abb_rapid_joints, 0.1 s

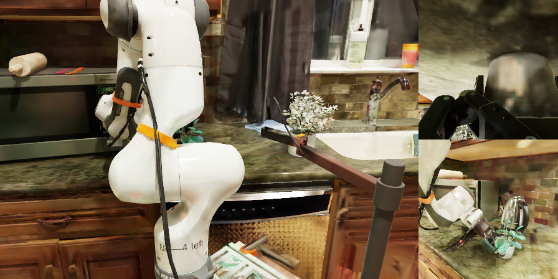R joints -34 12 17 -128 -64 109 138, 408 -335 27, -35 -74 -57, 91 -42 0, 73. Camera -439 325 435, 70 -64 -32, -68 -73 0
MoveAbsJ [-34.5,12.1,16.9,-128.2,-63.9,109.4,138.1], vmax, fine, tool0;
g_MoveTo 72.7;

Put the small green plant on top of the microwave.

MoveAbsJ [-34.6,11.5,16.9,-128.6,-64.0,109.8,137.7], vmax, fine, tool0;
g_MoveTo 33.1;
